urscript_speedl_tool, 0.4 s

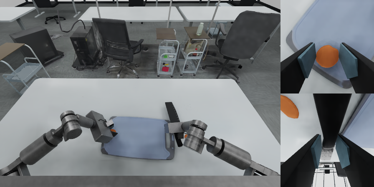R 192 668 369, -5 89 45, -100 0 -9, 26. L -154 672 354, 43 87 25, 51 0 -86, 43. Base. Camera 729, 0 73 69, 100 0 0

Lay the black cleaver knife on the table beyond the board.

speedl(in_tool([-0.043, -0.033, 0.021, -0.02, 0.00, -0.04]), a=5) # right
rq_move(194) # right
speedl(in_tool([-0.045, -0.024, -0.024, -0.06, 0.00, 0.08]), a=5) # left
rq_move(138) # left
set_base([0.000, 0.000, 0.000])
